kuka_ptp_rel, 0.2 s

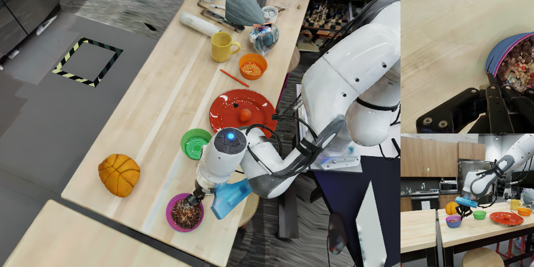R joints 0 3 30 -131 2 150 73, 504 300 52, 19 18 -96, 68 69 26, 2. Camera 481 494 904, 4 -45 -89, -100 -7 -1

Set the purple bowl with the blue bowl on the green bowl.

PTP_REL {A1 -0.15, A2 -2.48, A3 0.02, A4 1.40, A5 1.90, A6 -3.55, A7 -1.11}
GRIP(0.1)
